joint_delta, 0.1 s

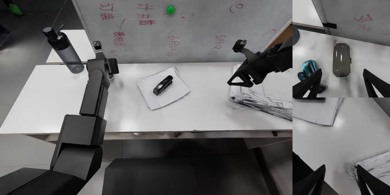R joints -58 67 77 -101 -72 11 56, 522 -308 172, 24 25 -94, 72 -69 0, 55. L joints 21 -1 -6 80 0 17 -61, 659 216 76, 63 13 -76, 21 -98 1, 74. Torso joints 80. Base. Camera 219 23 557, 50 0 -87, 0 -100 0

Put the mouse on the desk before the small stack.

R500500500500500500500501 L504500502429516490574499
